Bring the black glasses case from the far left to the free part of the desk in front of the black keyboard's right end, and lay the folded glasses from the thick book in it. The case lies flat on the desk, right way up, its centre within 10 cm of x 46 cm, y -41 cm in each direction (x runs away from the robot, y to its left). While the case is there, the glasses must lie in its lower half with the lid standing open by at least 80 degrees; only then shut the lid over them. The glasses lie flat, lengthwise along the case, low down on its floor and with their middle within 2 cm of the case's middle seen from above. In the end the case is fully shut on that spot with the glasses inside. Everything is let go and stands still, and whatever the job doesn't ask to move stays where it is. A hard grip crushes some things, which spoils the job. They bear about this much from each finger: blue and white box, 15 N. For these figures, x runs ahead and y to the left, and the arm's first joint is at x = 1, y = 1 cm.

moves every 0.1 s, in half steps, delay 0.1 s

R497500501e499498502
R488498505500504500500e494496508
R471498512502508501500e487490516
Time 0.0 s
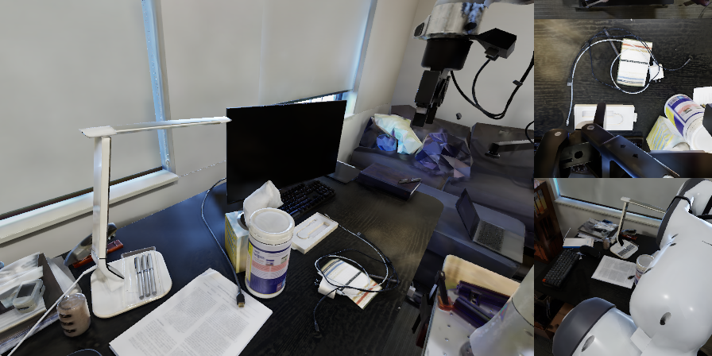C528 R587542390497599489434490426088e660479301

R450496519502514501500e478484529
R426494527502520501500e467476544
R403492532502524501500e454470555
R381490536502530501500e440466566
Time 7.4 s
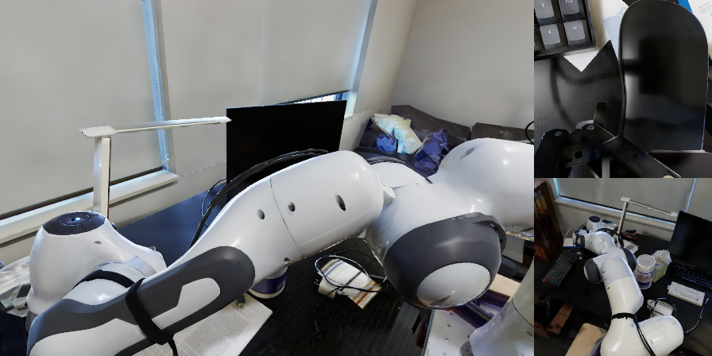C528 R417648311475596484428493569088e548552320

R498504504
hold
hold
hold
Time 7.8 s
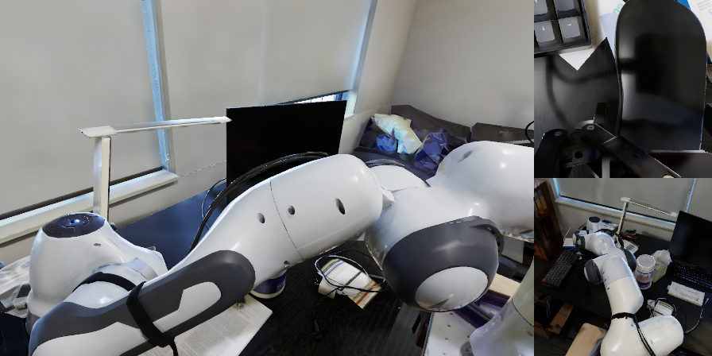C528 R417649311475596485428492569088e548553320

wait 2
R502502501
R502506501
R502506501500500500460
R500504500500500500460
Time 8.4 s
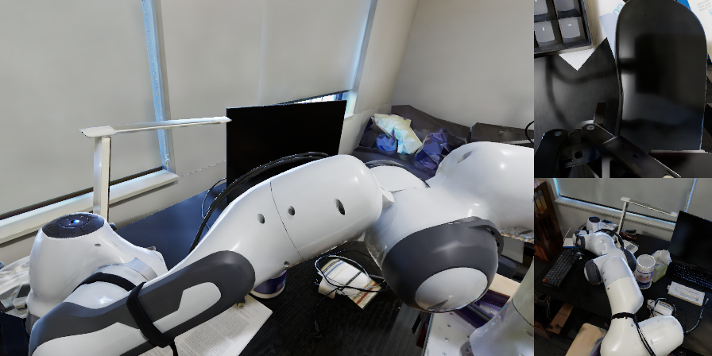C528 R417649311475596485428492569087e548553320

R500502500500500500460
R500500500500500500460
R500500500500500500460
R500500500500500500460
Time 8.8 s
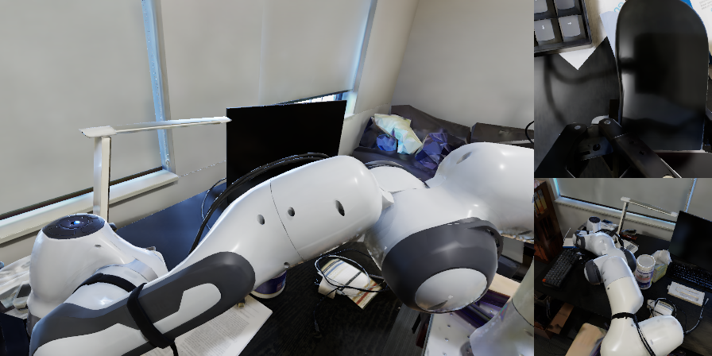C528 R417650311475596485428492569068e548553320

R500500500500500500460
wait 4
R504462502
R510424503
R522388509
R538364513501498498490
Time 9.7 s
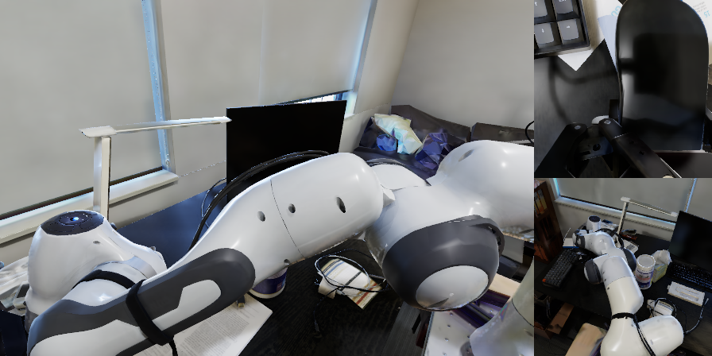C528 R416646312474596486428491569068e549550320

R572358530499494497490
R603364541500490496490
R599404534500490496490
R616414541499488497490
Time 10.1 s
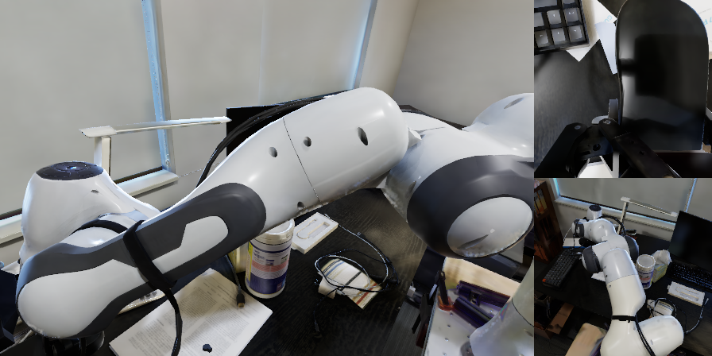C528 R419628316474596486428490568068e551532321

R629416543498486499490
R639408548496484500490
R619424531496486500490
R622416528493486501490
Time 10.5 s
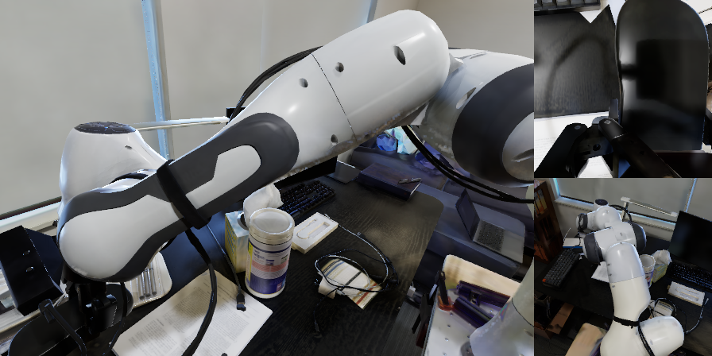C528 R431617325477596487425490565068e558513324

R627412528494484504490
R638404534494484504490
R647400545494482504490
R620422529494486504490
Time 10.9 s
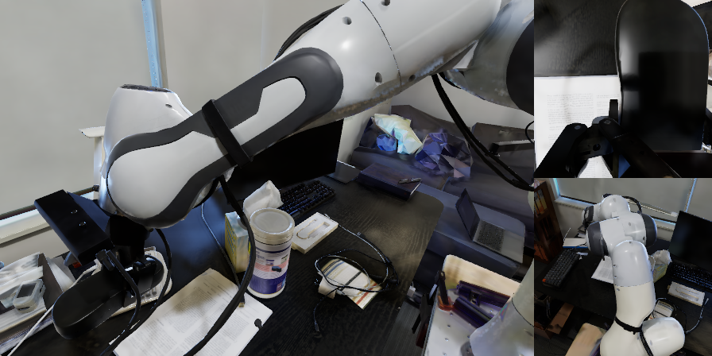C528 R444606333478596486421491561068e568499328

R624426529494484504490
R619440522495484502490
R618444524495484502490
R616446527495484502490
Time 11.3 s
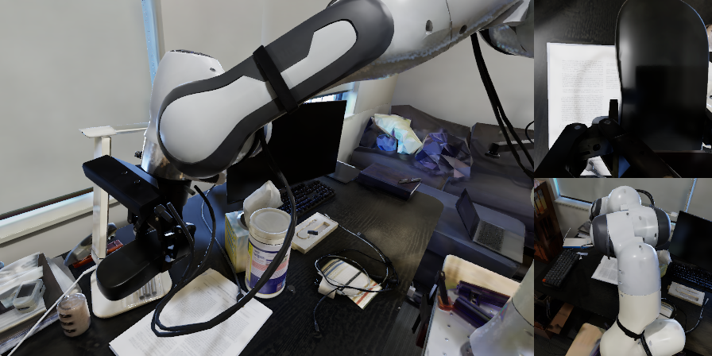C528 R456596341478596485418491557068e579488330

R596458515495486502490
R594462518495486502490
R595464521495484502490
R600464528494484504490
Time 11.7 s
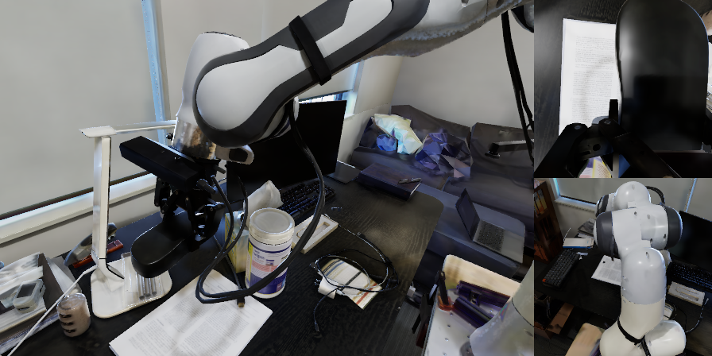C528 R467591348480596483416491553068e588482331

R586470521494486504490
R590472525494486504490
R591474528494486504490
R597474534495484502490
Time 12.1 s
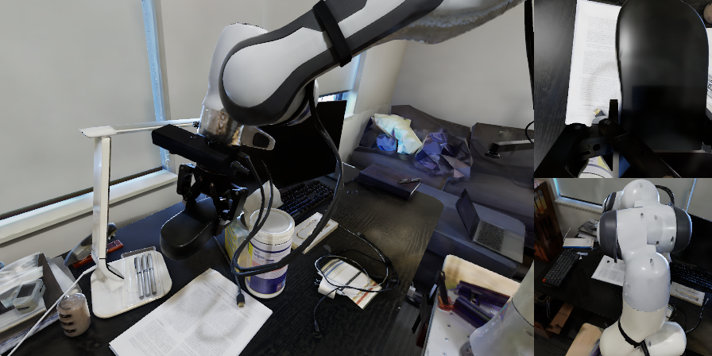C528 R476587355481596482413492549068e594479332

R584478525496486504490
R586480525496486504490
R588484526496484504490
R595486534496484504490
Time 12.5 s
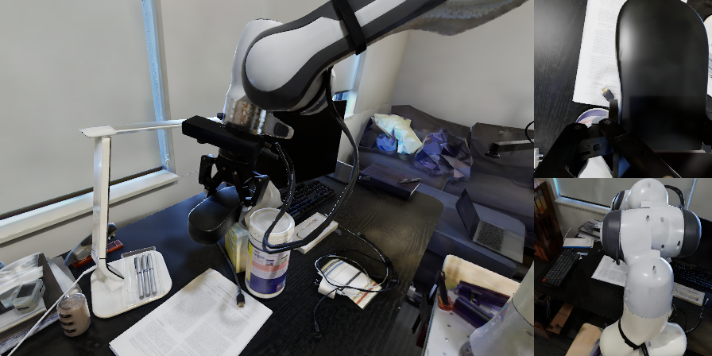C528 R485585362482596481411492545068e600476333

R579488525496486504490
R580488527496486504490
R583490526496484504490
R588492534495482506490
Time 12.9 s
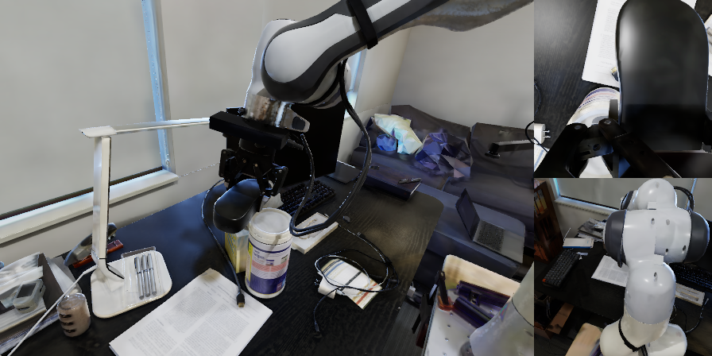C528 R495584370484597480409493540068e605475334

R576492523495486506490
R577492525495486506490
R579492526495486506490
R585492532496484504490
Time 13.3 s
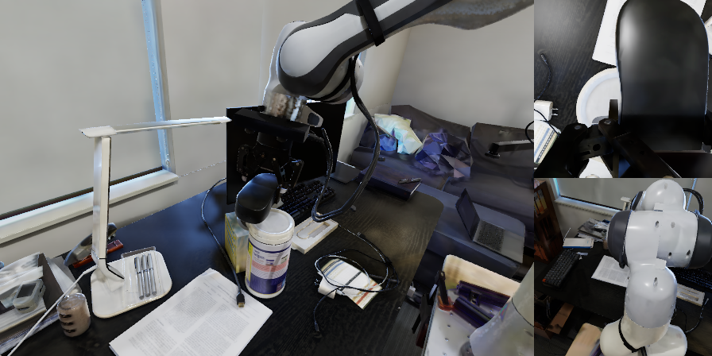C528 R504584379485597479407493535068e609474335

R572492521496486504490
R575494525496484504490
R576496527497482505490
R585500536497482505490
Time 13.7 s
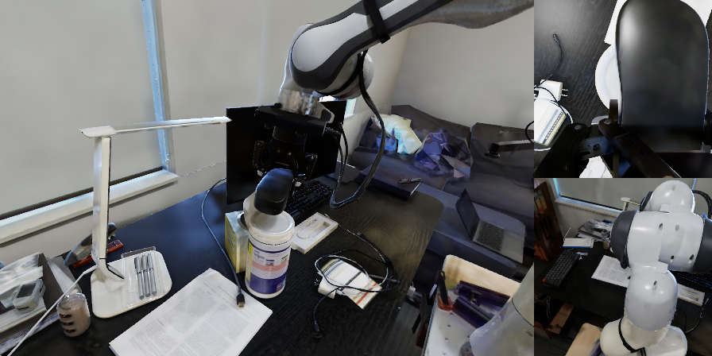C528 R513584386486596477405493531068e611473336

R572500525497484505490
R575502529498484504490
R577502530498482504490
R583504535500482504490
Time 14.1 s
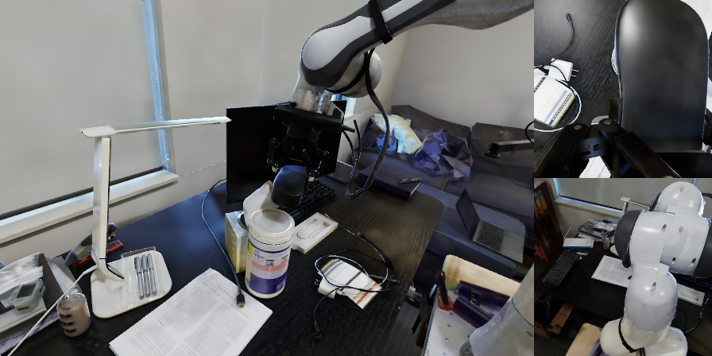C528 R522585394486596475404493526068e613473337

R570504526500484504490
R571508527500484504490
R573510528499482502490
R580514536499480502490
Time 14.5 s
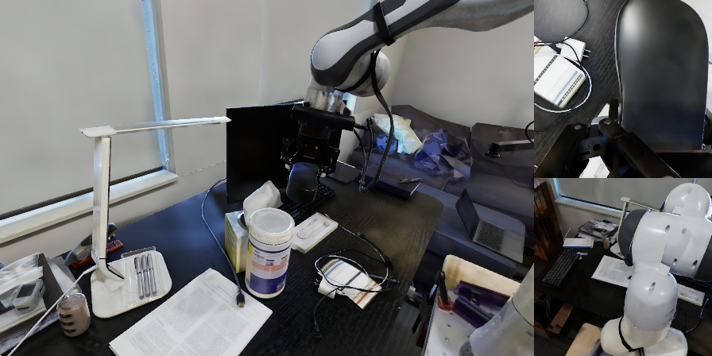C528 R530586402487596475403492521068e614473338

R567512527499484502490
R564518533499484502490
R565522535499482502490
R570528542499480502490
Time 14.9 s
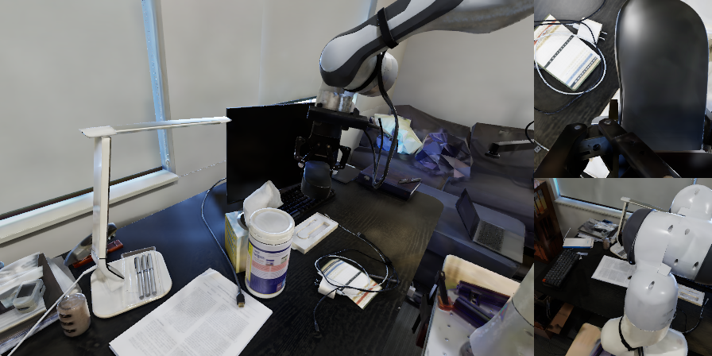C528 R540588409488596474402492516068e615473340

R557522533499482502490
R559524539499482502490
R557524542499482502490
R562528549499480502490
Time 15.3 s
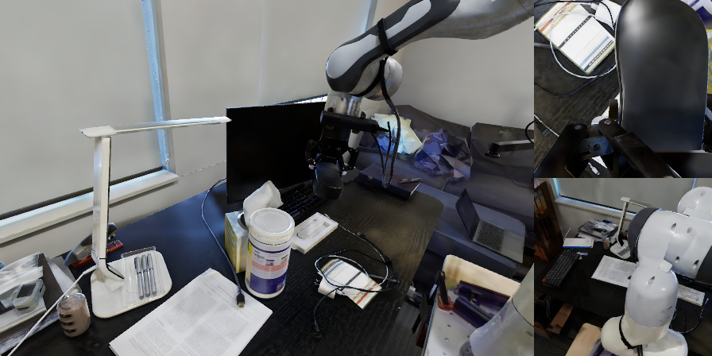C528 R549591416490596474401492511068e614474343

R552524540499484502490
R553528541497482501490
R554530543497482501490
R559534548499480502490
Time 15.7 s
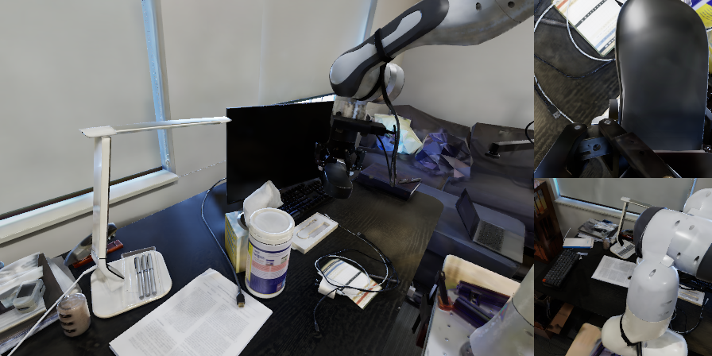C528 R557595424491596473400492505068e612475346

R547528540499484502490
R549532540498484504490
R548534542498482504490
R553540549498482504490
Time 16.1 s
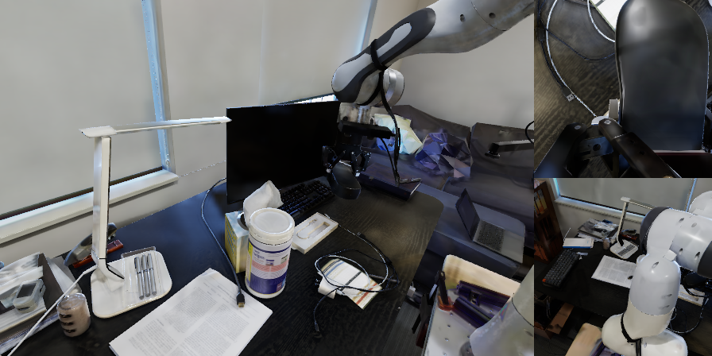C528 R565600431494596473400493500068e609478351

R541532539497486505490
R542536541497486505490
R541540543496484507490
R545544548496484507490
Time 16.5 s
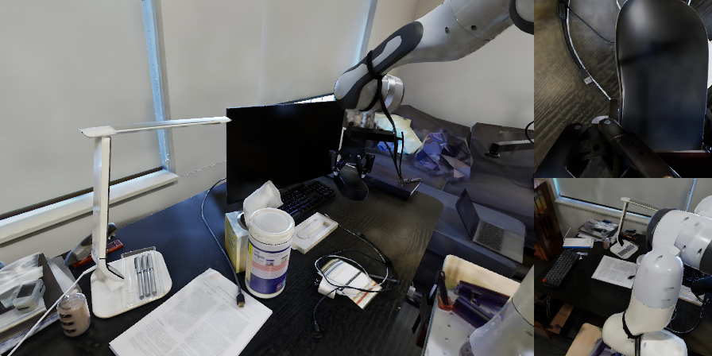C528 R574605438496596473400495494068e606481357

R535536538496486507490
R536538540496486507490
R536540543496486507490
R542544550496484507490
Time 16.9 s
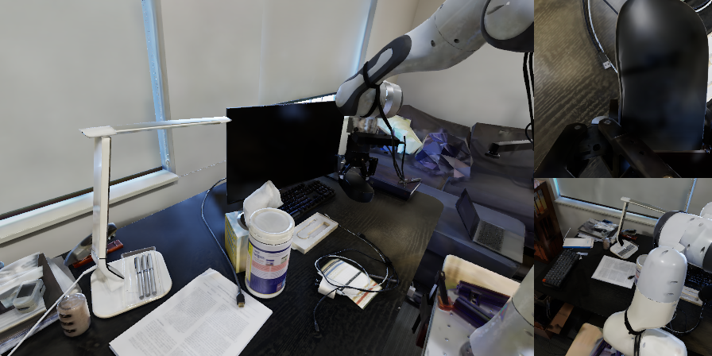C528 R581611446499596473401495488068e603485363

R534536540496488507490
R536538543495488509490
R537540546495486509490
R541544552497484510490
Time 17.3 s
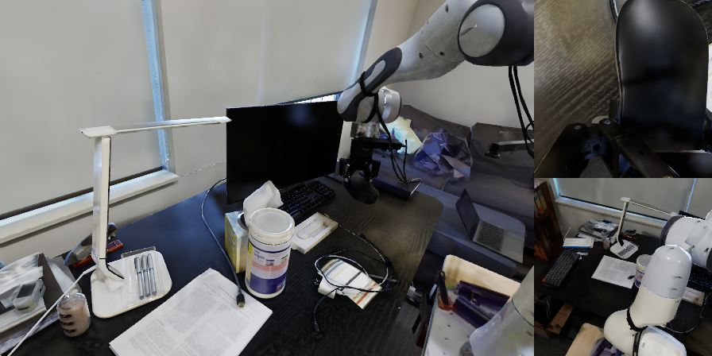C528 R589617453500596472402496483068e602490369

R531536540497488510490
R532540543497488510490
R533542546497486510490
R538546553497486510490
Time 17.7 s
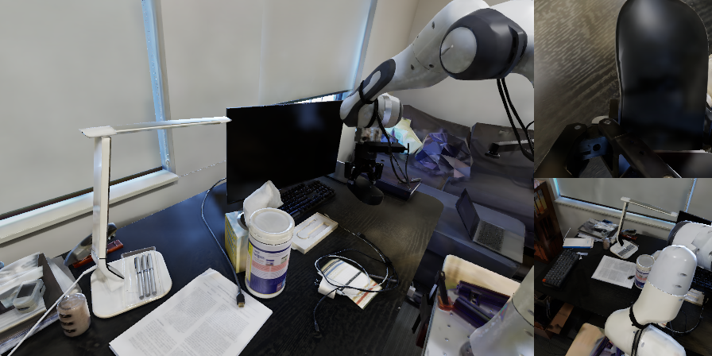C528 R597622460502596472403496478068e601496376

R528538541497488510490
R527550540497488510490
R523558539497488510490
R522564540497488510490
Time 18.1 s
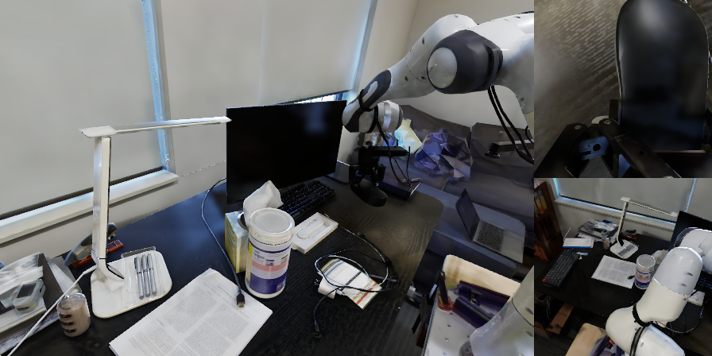C528 R604629466504596472404496473068e602503382

R517572533497490510490
R509570527499492511490
R501564521499494511490
R495544515501496512490
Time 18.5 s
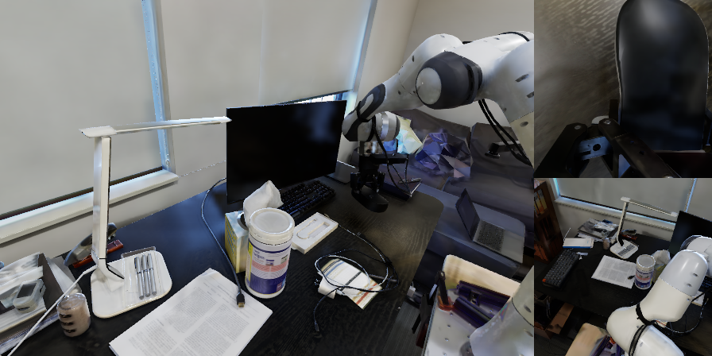C528 R608638470505595470405495470068e602511388

R491534513504496511490
R489528512504498511490
R488526510504498511490
R489526508504498511490
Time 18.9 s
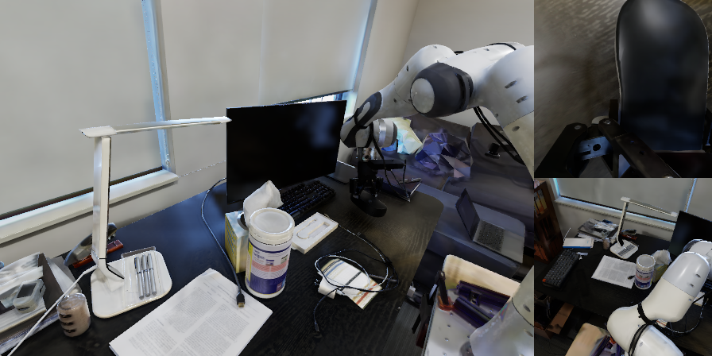C528 R609643471505595469405495469068e602515391

R489528508504498511490
R489526508504498511490
R489526508504498511490
R490524506505498512490
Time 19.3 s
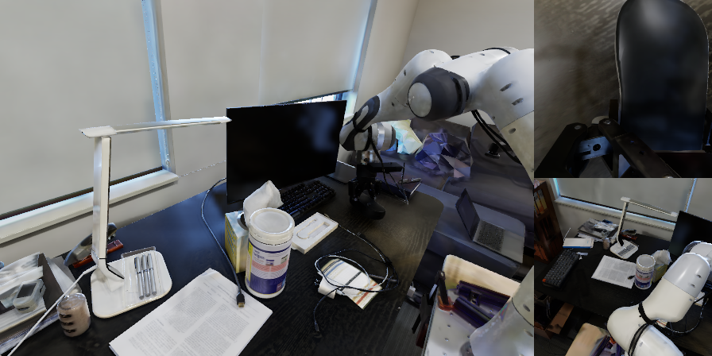C528 R609647471505595469405495469068e602517392

R490516506505498512490
R490510506504498511490
R491506504504500511490
R490504506504500511490
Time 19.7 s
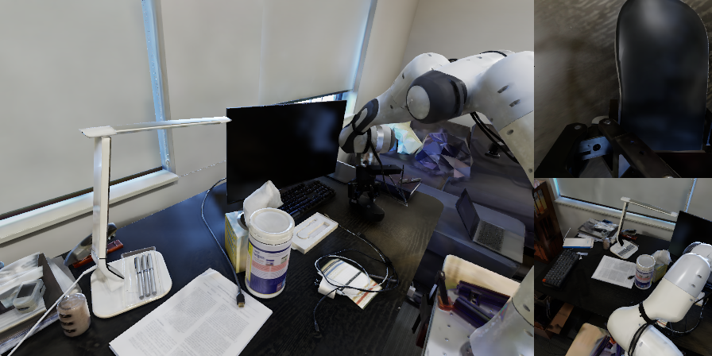C528 R609649471505595469405495469068e602518393

R491504504504500511490
R494502504504498509490
R496500500502498505490
R496498498
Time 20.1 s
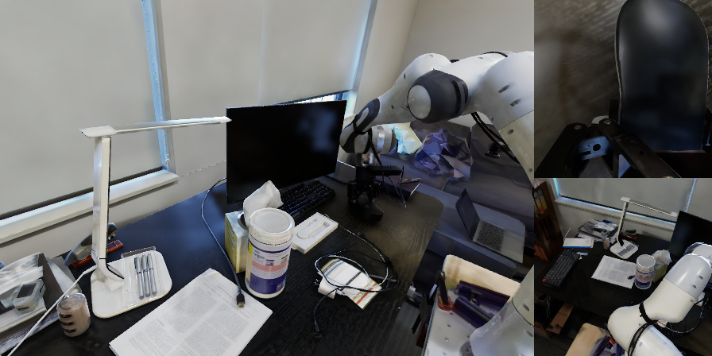C528 R608649473502595470405492468068e603518393

R496496494
R496496496
R498496495
R500496496
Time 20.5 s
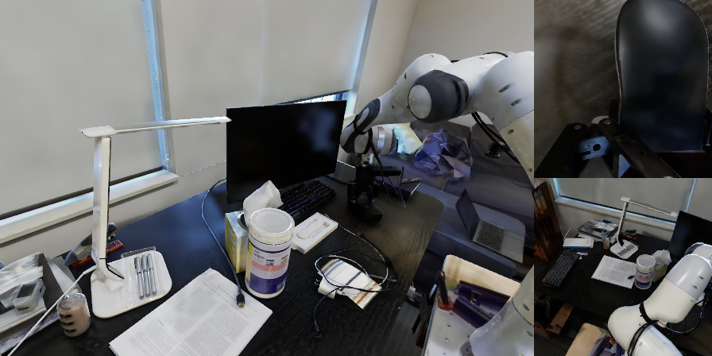C528 R607650473501596470406491468068e603518393

R502496496
R502496496
R503496495
R503498495
R502500496
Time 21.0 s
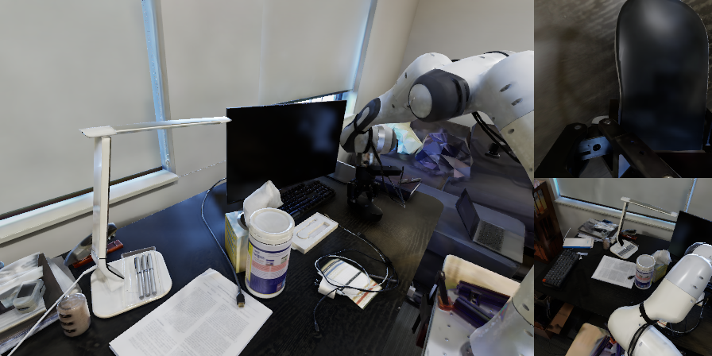C528 R607649473501596470406491468068e604518393

hold
hold
hold
hold
R500500500501500498521
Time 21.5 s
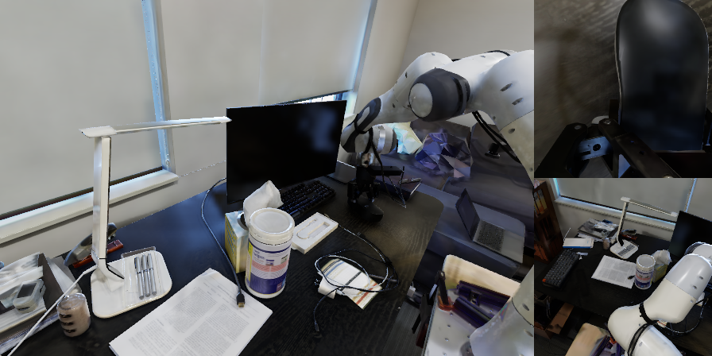C528 R607649472501595470406491468068e604518393

R500500500501500498521
R500500500500500500521
R503500499500500500514
R503500499500500500505
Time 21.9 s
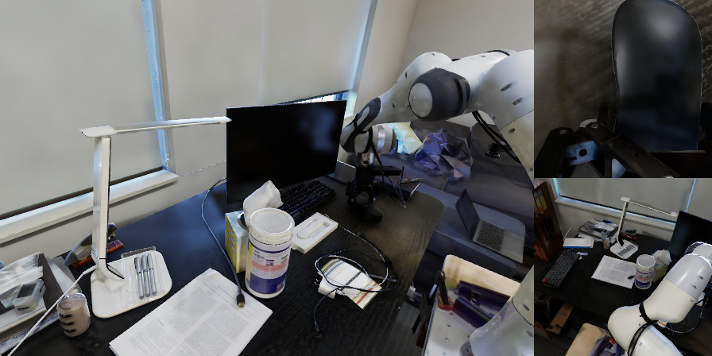C528 R607649472501596471406491468086e603518393

R503502499
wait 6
R502492496515502505500
R503482495530504511500
R501470485542506519500
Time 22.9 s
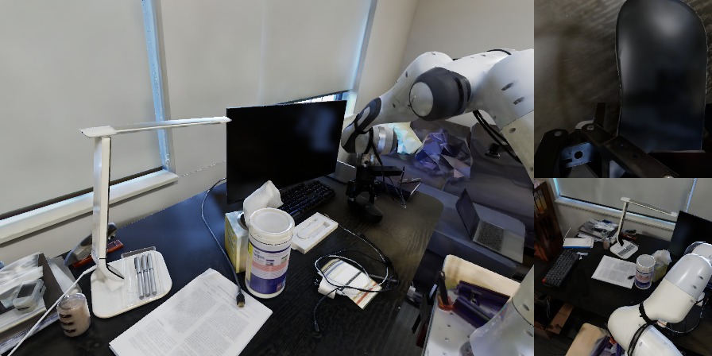C528 R608649473501597475406492468088e604516392

R497460471545506523500
R493462465531504518500
R490470466518502514500
R488480476507500508500
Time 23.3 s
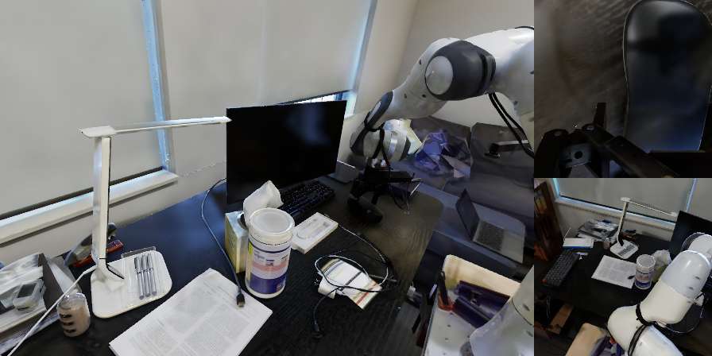C528 R609646473493600494405492469088e605506386

R488488487504500506500
R489494495
R489498499
R491498500
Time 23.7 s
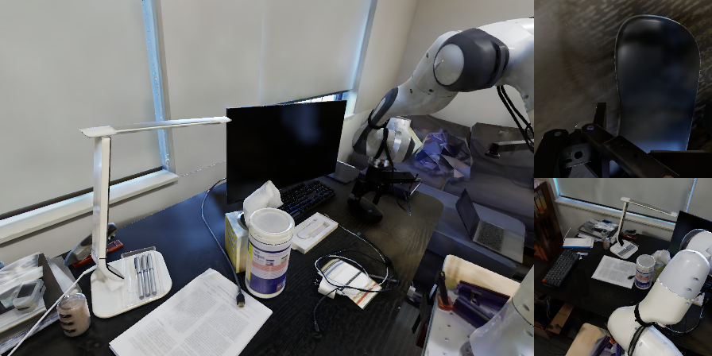C528 R609644470492600496406491468088e606502384

R495498502
hold
hold
hold
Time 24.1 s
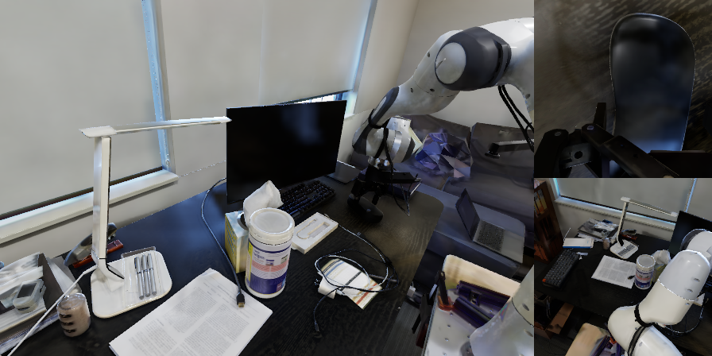C528 R608644470490599497406490468088e607502384

hold
hold
hold
R500502500500500500460
R500502500500500500460
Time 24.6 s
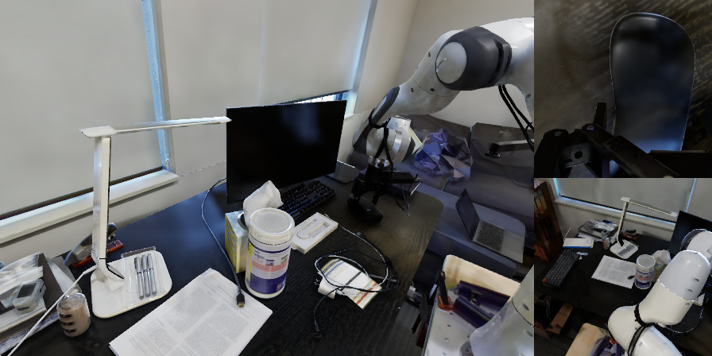C528 R608644470490599497406489468087e607502384

R500502500500500500460
R502502501500500500460
R500502500500500500460
R500502500500500500460
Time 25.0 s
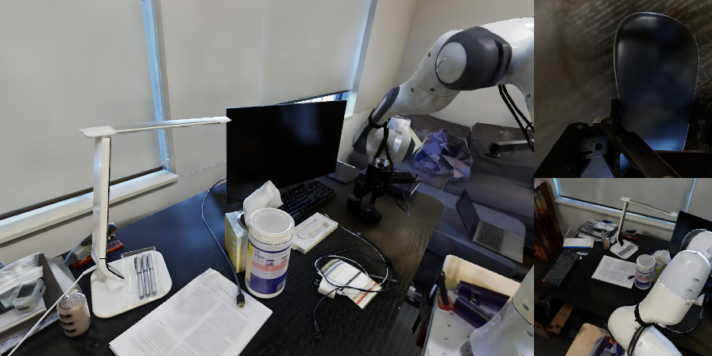C528 R608644470490599497406489468066e607502384

R500502500500500500460
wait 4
R500496500503500486490
R500492500507500472490
R498488499512500459490
R498484499516500450490
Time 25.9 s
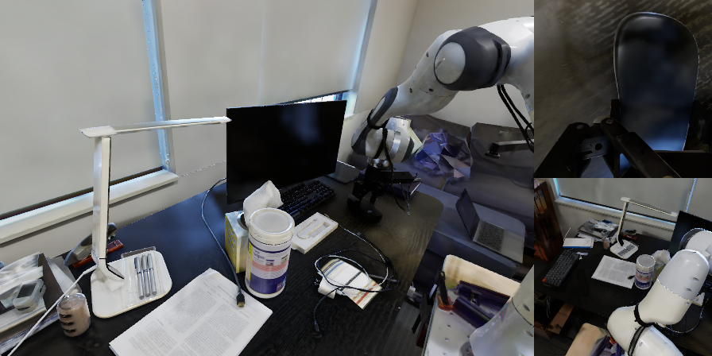C528 R608644470494600498405494468065e604502383

R498482499518500446490
R500482500518502446490
R504482504518502446490
R507482508519502445490
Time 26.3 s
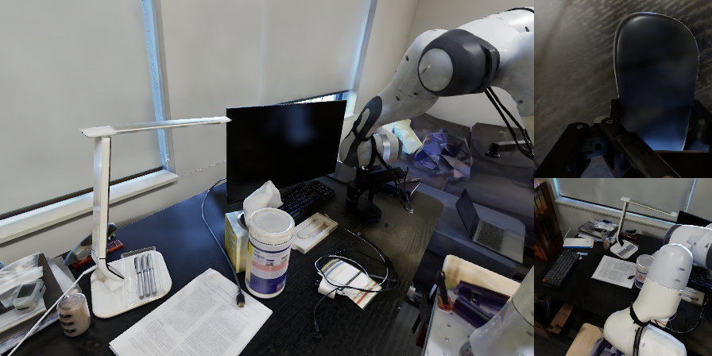C528 R606642469514599505407515467065e594502377

R510480512521502446490
R509480513522502444490
R509480513522500444490
R509480513522500444490
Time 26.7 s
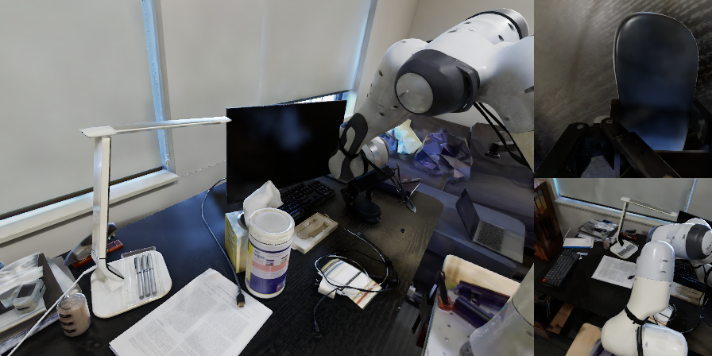C528 R604641468539591513414541470065e578508368

R509478513520502443490
R507476517521502441490
R505474521522502439490
R503474521522502439490
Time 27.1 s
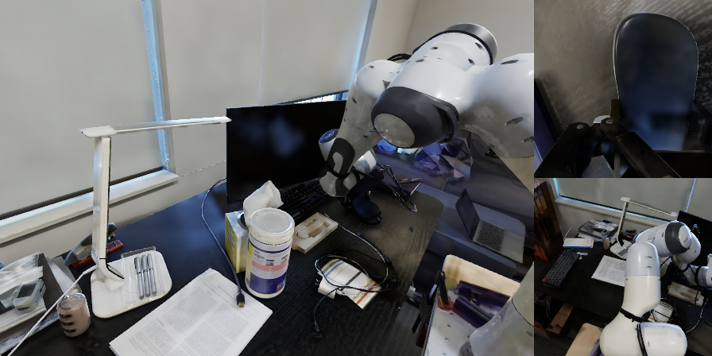C528 R603640466558579519425561474065e566517360

R506478523520502452490
R508480524515502465490
R512482524511500479490
R514482525508502484490
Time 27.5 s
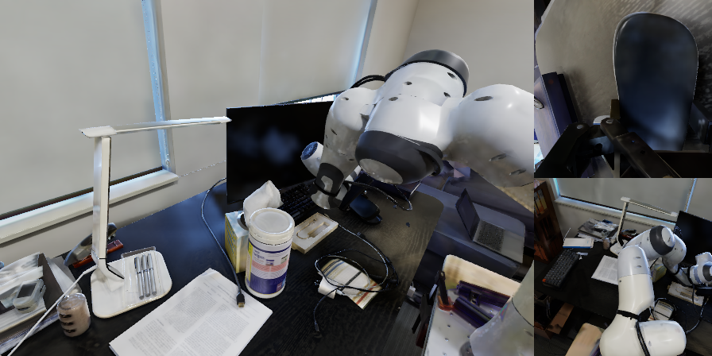C528 R602639466571567524437574477065e558527354

R514482525506502488490
R512482526505502489490
R508482524507502490490
R506482523507502490490
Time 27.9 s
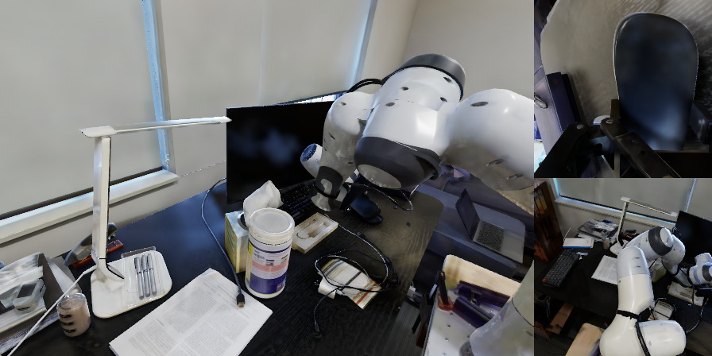C528 R603639466572565524438576478065e558528353

R503482524507502490490
R501484521506500492490
R496486516504500496490
R495490511
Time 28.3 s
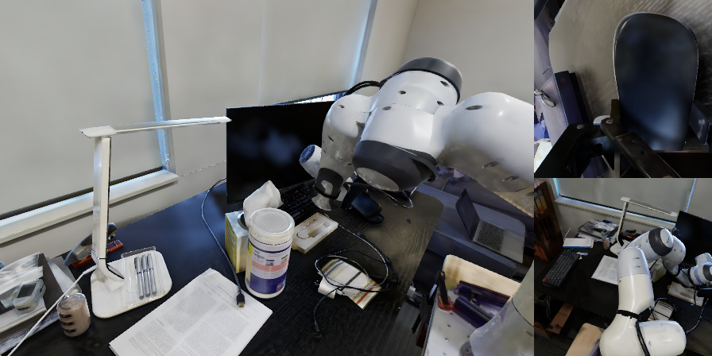C528 R605638468574562525441578480065e557530354

R496494504
R496498500
hold
R497500496
